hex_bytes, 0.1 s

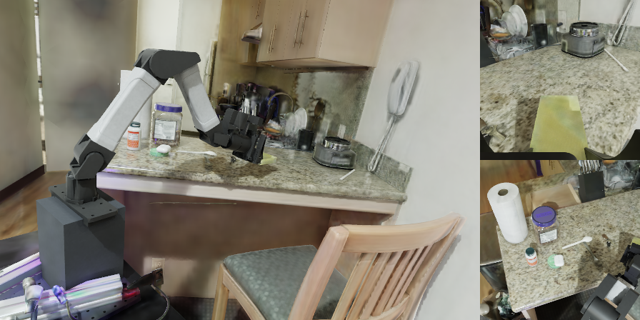R 96 292 996, 60 25 76, 78 2 -63, 56. Camera 351, 4 29 96, 99 -15 0

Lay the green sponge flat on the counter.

7A68058168008008004C8
